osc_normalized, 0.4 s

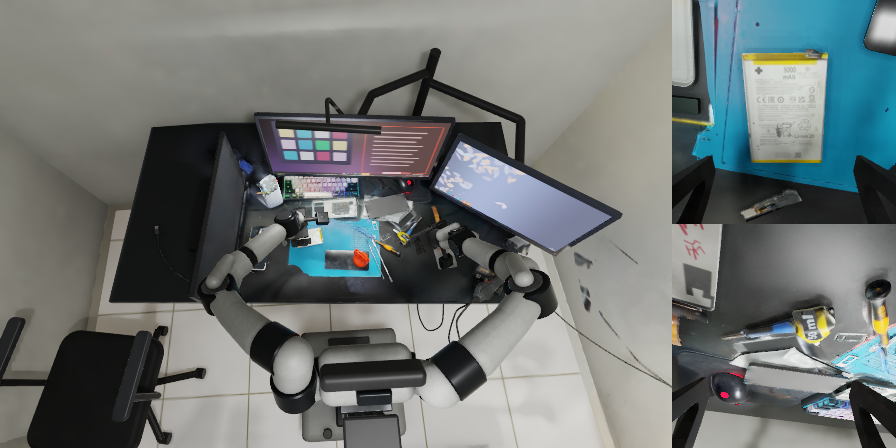R 426 -256 101, 43 20 -88, -42 91 0, 89. L 474 163 62, 2 -13 -99, -99 -12 -1, 89. Camera 15 57 1248, 38 -1 -93, -5 -100 -1

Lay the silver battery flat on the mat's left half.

[0.000, 0.000, 0.000, 0.000, 0.000, 0.000, -1.00, -0.039, 0.040, 0.141, 0.000, 0.000, 0.000, -1.00]
